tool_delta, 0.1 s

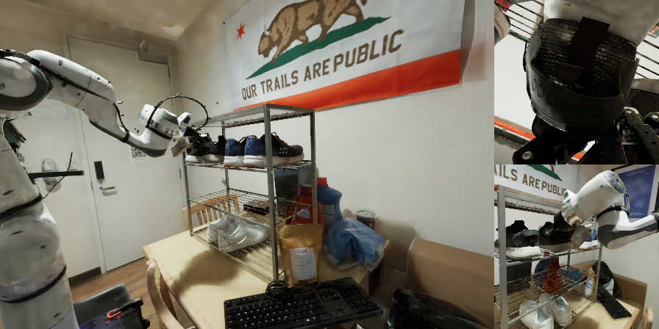R -171 28 986, 68 48 55, -73 40 55, 8. Camera 527, -1 12 99, 100 7 0

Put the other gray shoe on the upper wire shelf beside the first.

R500503504500500501495
